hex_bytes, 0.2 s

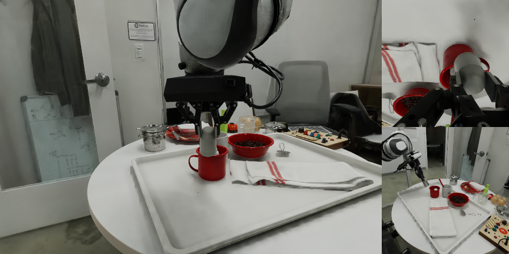R 36 144 497, 7 92 39, -98 0 18, 31. Camera 310, -1 26 97, 100 3 0

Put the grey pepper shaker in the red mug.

7668148297F9796800FFF
